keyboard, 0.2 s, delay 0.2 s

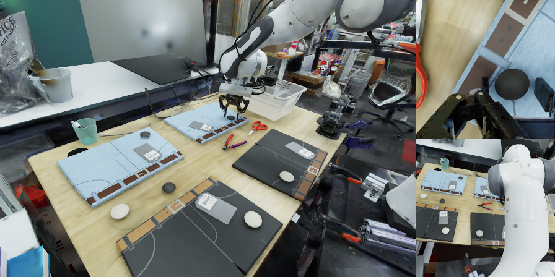R 146 448 865, 0 100 -1, -96 0 28, 56. Camera 481, 4 56 83, 100 -7 0

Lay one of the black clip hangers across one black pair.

> r23 x1
